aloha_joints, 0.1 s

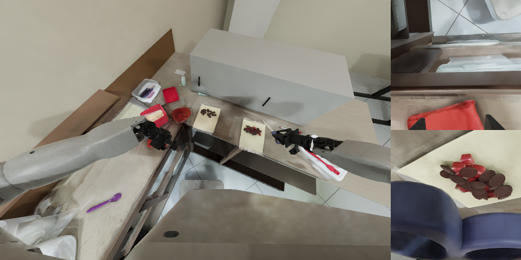R joints -18 -94 62 114 113 6 0, 432 -427 122, 60 30 -74, -52 85 -7, 33. L joints 42 74 -70 -128 -10 24 66, 353 225 155, -2 -19 -98, -89 45 -7, 39. Torso joints -135. Base. Camera 161 63 741, 43 1 -90, 1 -100 -1
[0.726, 1.293, -1.224, -2.243, -0.172, 0.424, 1.157, 0.44, -0.316, -1.646, 1.088, 1.989, 1.964, 0.099, 0.001, 0.37, -0.135, 0.000, 0.000, 0.000]

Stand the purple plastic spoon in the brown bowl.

[0.692, 1.374, -1.224, -2.277, -0.135, 0.435, 1.090, 0.45, -0.309, -1.683, 1.101, 1.952, 1.964, 0.051, -0.074, 0.00, -0.135, 0.000, 0.000, 0.000]
